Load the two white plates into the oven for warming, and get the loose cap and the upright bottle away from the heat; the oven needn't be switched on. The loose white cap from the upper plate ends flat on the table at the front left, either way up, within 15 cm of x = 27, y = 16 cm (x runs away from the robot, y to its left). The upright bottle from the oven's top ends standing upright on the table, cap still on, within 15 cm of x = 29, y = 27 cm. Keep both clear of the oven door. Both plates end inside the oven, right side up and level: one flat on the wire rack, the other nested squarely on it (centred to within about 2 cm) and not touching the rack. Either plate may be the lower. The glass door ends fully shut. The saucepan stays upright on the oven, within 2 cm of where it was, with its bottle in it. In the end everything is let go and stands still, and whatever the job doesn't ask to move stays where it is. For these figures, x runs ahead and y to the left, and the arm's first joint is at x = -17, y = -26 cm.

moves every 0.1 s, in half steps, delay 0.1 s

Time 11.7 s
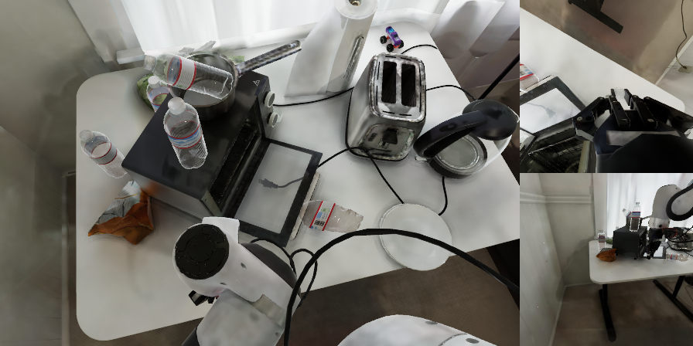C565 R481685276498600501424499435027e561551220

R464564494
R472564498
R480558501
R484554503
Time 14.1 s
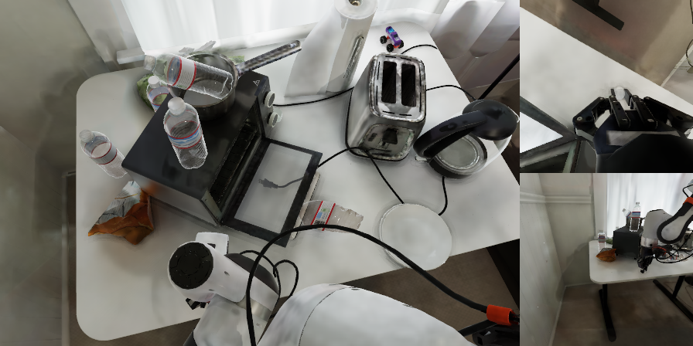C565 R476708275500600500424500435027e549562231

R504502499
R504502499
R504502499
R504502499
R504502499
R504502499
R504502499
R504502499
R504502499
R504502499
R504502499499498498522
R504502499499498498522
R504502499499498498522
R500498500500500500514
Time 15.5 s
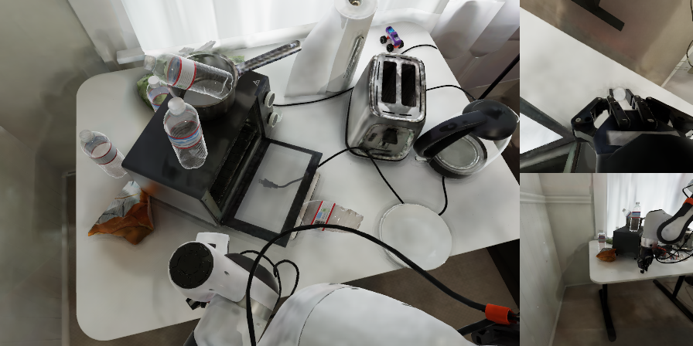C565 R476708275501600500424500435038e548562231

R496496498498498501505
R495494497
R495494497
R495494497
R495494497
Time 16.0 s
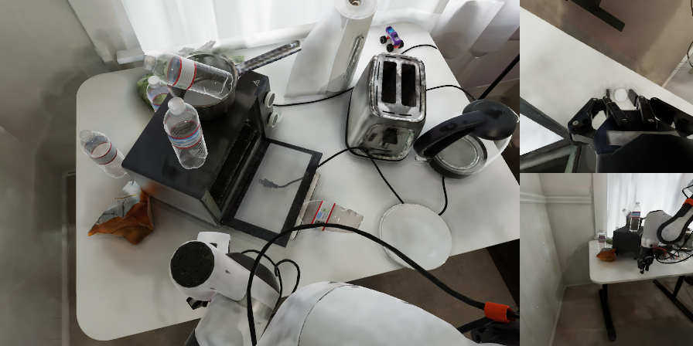C565 R477709275501600500424501435048e548562231

R496494498
R497494500
R498496501
R498470501
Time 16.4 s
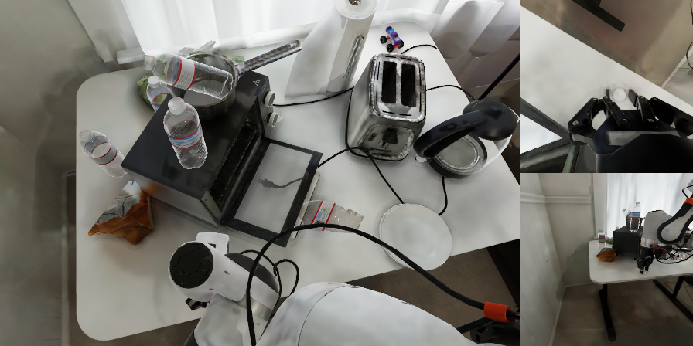C565 R476708275500600500425500434048e549562231

R500444500
R501402504503500503500
R504368507504500505500
R511348522509496511540
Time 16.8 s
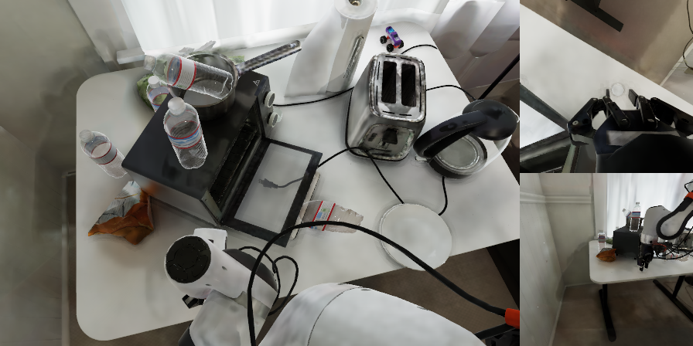C565 R475702276499600499424499434048e551559229

R519344534514494517540
R529356549521490524538
R536370558525486529529
R537382568527484535520
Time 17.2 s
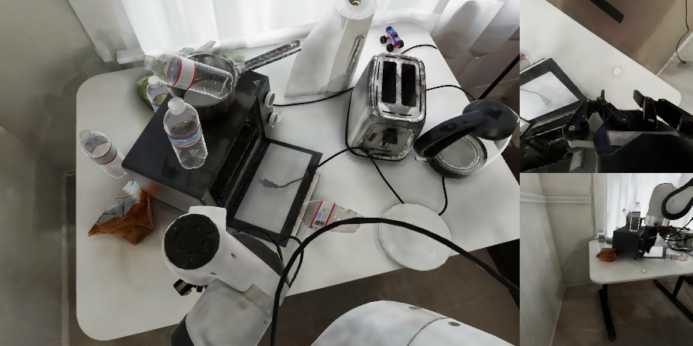C565 R474679283491599506427497431072e561551221

R534390574531482539511
R531392576532482541500
R530394579534484540500
R530392579535484538500
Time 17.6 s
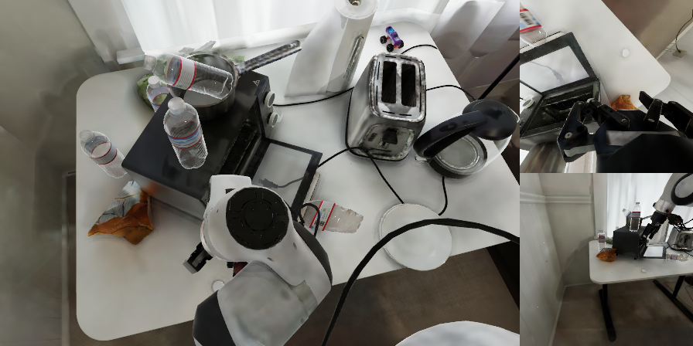C565 R477662295470594516435492424088e570546213

R530390582535484538500
R533390585537484537500
R533390588537484537500
R530390590537484537500
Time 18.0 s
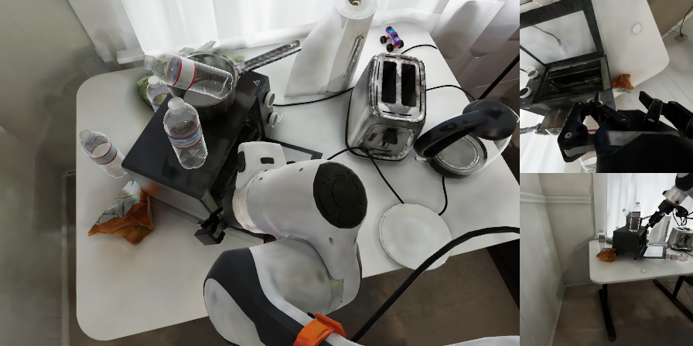C565 R480646308449582525444491418088e575544208

R524388593537486537500
R522388594535486536500
R518390592533484535500
R517404582529486531500
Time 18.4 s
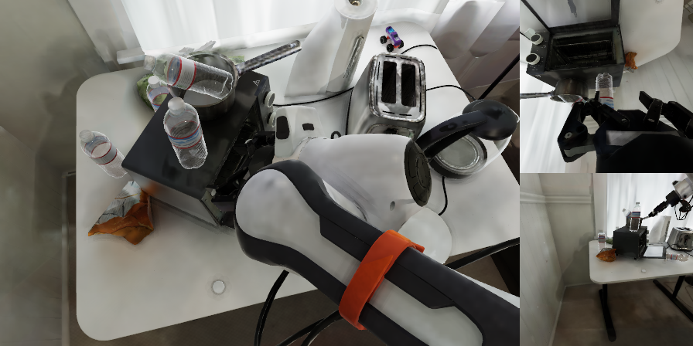C565 R483629321432565533452495412088e579544207

R517418572523488527500
R513452549516494515500
R510482531508498506500
R507502518
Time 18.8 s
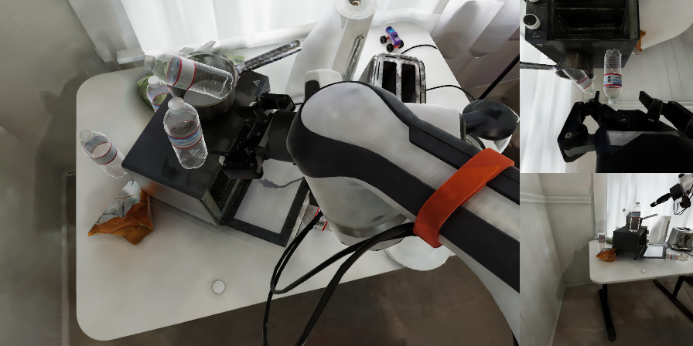C565 R485616329421551535459499409088e580544208

R505512512
R506514513
R506514513
R506512513
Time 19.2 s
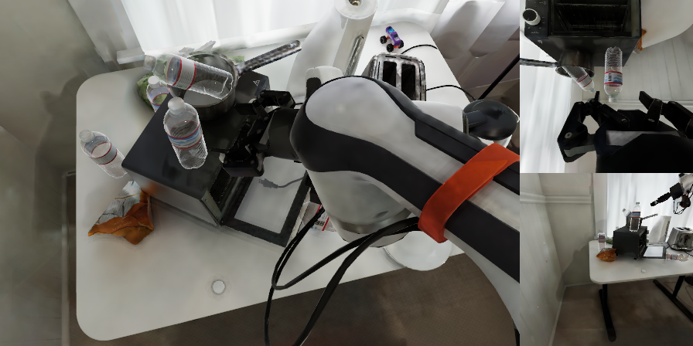C565 R485615330421550535459500409088e580544208

R506508510
R504504507
hold
hold
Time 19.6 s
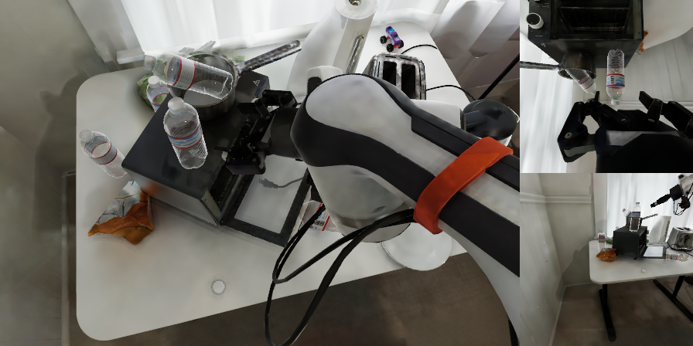C565 R485617331421551535459500409088e580544209

hold
hold
hold
hold
hold
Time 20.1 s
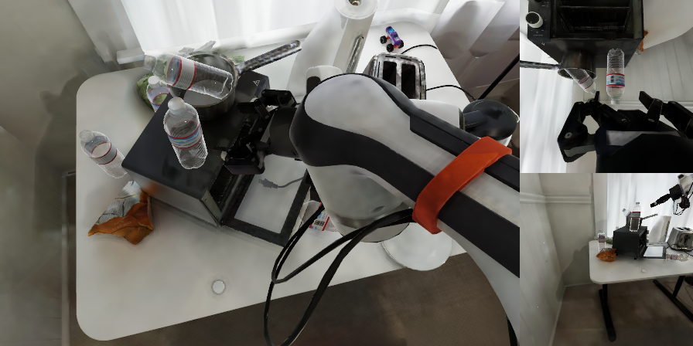C565 R485616331421550536459500409088e580544210

hold
hold
hold
R483510504
R464520510
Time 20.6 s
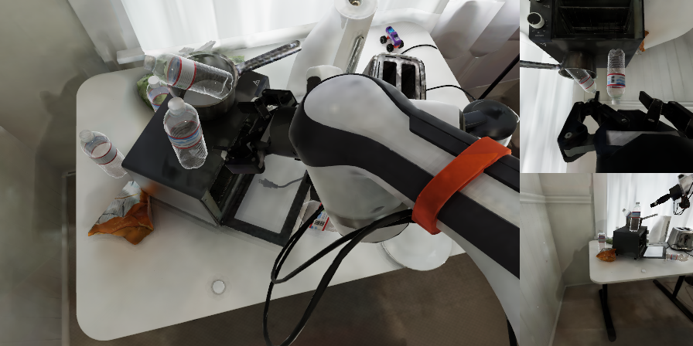C565 R485616331422550536458500409088e579544210

R440534519
R424544531
R437538530
R438538535
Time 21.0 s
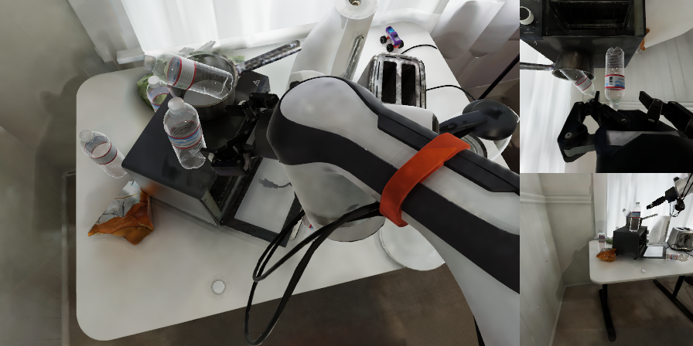C565 R478620332421550536458499409088e576546213

R442534536
R445530534
R448528531
R455524528
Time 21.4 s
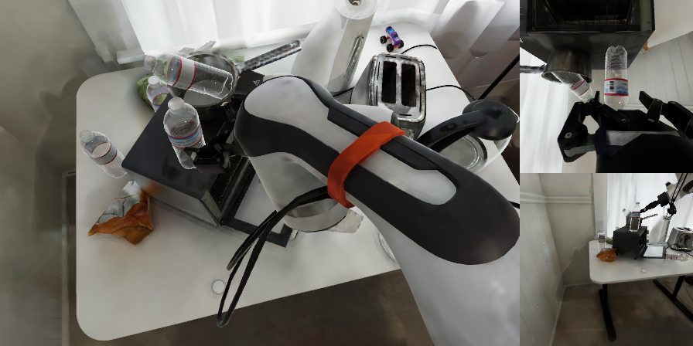C565 R471625336422551536458499409088e570548219

R461518525
R468514522
R474510519
R476510518
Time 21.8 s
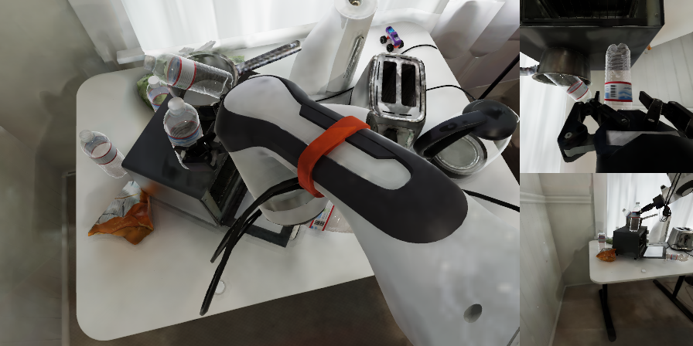C565 R466628338422551536458500409088e566551223

R477510517
R478510514
R479510512
R485506510
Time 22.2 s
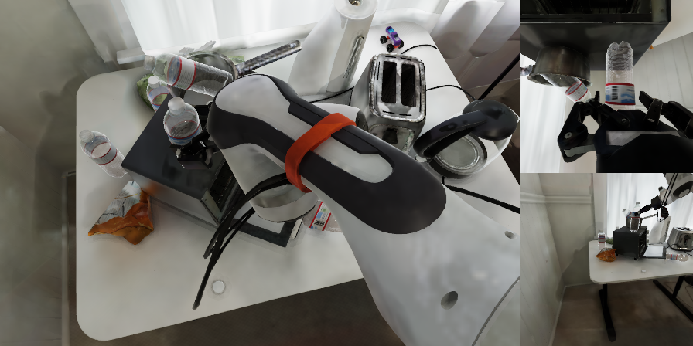C565 R464630339422551536458500409088e564552225

R489502509
R492500506
R494500505
R494500505501500502460
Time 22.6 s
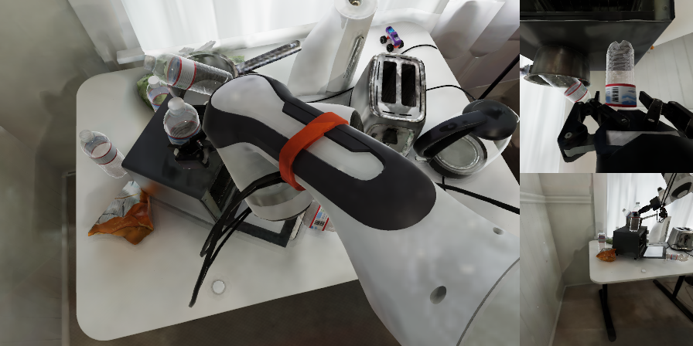C565 R463630340422551536458500409088e563552226

R495500504501500502460
R498502504501500502460
R501502504500500500460
R503500503500500500460
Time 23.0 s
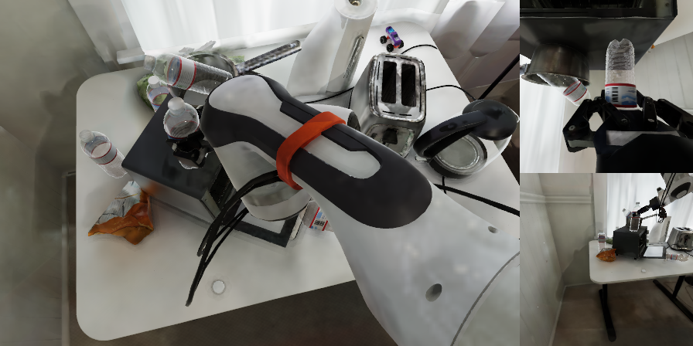C565 R462630340422550536458500409065e563553226

R500500500500498500460
R500502500500498500460
R500502500500498500460
hold
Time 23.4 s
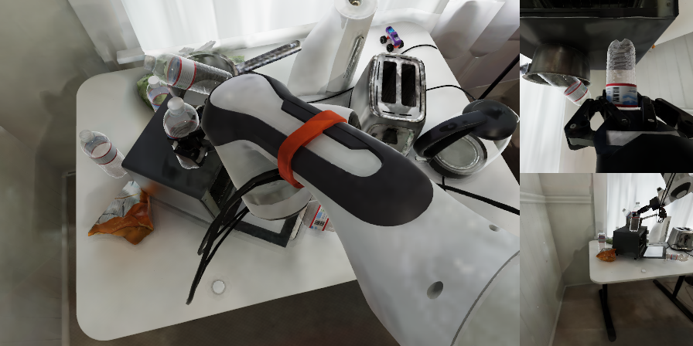C565 R462630341421550536458500409061e563553226

hold
hold
hold
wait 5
R497472490499496498490
